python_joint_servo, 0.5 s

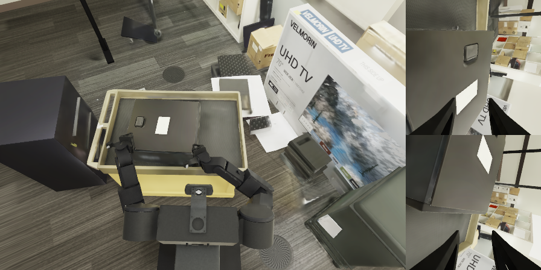R joints -34 16 52 -111 25 48 52, 434 39 295, 77 41 -49, 42 25 87, 40. L joints 19 -18 18 103 84 66 -30, 496 407 287, 85 2 -52, 52 2 85, 39. Camera -120 -16 1425, 49 1 -87, 3 -100 0
right.servo_j([-0.598, 0.278, 0.913, -1.938, 0.430, 0.844, 0.901])
right.gripper.move(0.040)
left.servo_j([0.330, -0.319, 0.320, 1.801, 1.471, 1.148, -0.531])
left.gripper.move(0.039)

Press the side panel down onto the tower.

right.servo_j([-0.586, 0.277, 0.908, -1.938, 0.426, 0.843, 0.902])
left.servo_j([0.285, -0.344, 0.357, 1.843, 1.491, 1.141, -0.565])
left.gripper.move(0.040)
